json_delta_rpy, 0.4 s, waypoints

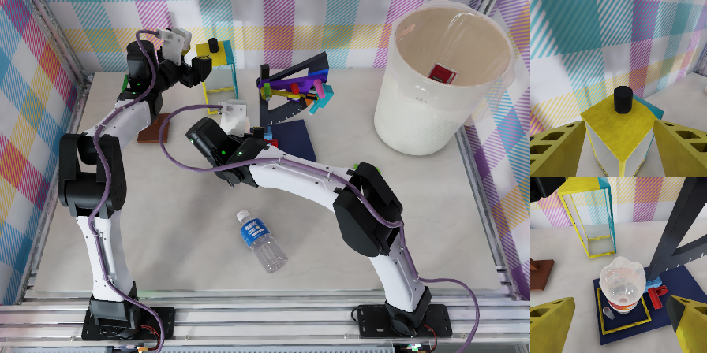R 409 69 177, 86 -2 -51, -4 -100 -3, 85. L 608 166 233, 81 -55 -19, -56 -83 1, 62. Camera -166 -6 948, 50 1 -87, -1 -100 -1

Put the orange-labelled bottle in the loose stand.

{"right": {"position": {"x": -1.1, "y": -2.9, "z": -6.1}, "rotation": {"roll": -1.9, "pitch": -0.5, "yaw": -1.4}, "grip": 0.92}, "left": {"position": {"x": 0.0, "y": 0.0, "z": 0.1}, "grip": 0.68}}
